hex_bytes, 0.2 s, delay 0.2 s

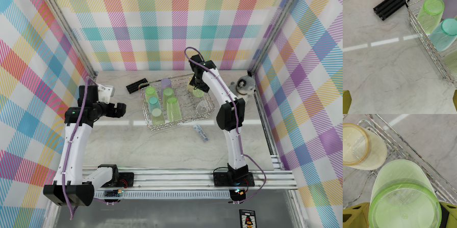R 156 806 652, 12 93 35, 86 7 -50, 59. L -284 684 445, 13 75 64, 98 -1 -20, 92. Camera 960, -1 86 50, 100 1 0

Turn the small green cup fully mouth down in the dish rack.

8007FE8067FD80180BCE8800800800800800800001
